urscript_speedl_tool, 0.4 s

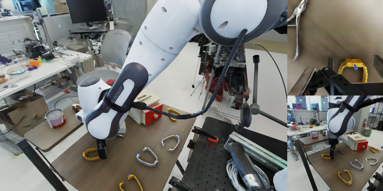R -173 592 442, 0 100 -1, 23 -1 -97, 71. Camera 611, 0 56 83, 100 0 0

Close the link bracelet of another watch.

speedl(in_tool([0.021, 0.029, -0.083, -0.02, 0.03, 0.17]), a=5)
rq_move(0)
